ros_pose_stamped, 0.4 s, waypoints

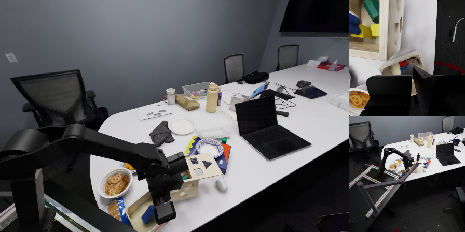R 257 -241 120, 7 -3 -100, -73 -68 -3, 0. Camera 32 -416 667, 76 37 -54, 41 -91 -4
pose: {position: {x: 0.2568, y: -0.2413, z: 0.1203}, orientation: {x: -0.917, y: 0.398, z: -0.038, w: 0.003}}
gripper: {position: 0.0000}

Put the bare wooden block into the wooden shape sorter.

pose: {position: {x: 0.2401, y: -0.2377, z: 0.0921}, orientation: {x: -0.919, y: 0.392, z: -0.040, w: 0.005}}
